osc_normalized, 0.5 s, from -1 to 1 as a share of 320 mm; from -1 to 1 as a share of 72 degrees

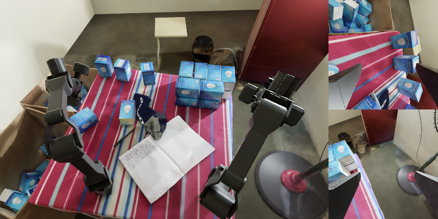R 225 -393 293, 62 -45 -64, -59 -81 -1, 86. L 412 359 182, 70 3 -71, 68 -32 65, 86. Camera -195 -42 857, 57 3 -82, 1 -100 -3

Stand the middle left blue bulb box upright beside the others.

[0.000, 0.000, 0.000, 0.000, 0.000, 0.000, -1.00, -0.230, 0.091, -0.175, -0.403, 0.302, 0.415, -1.00]
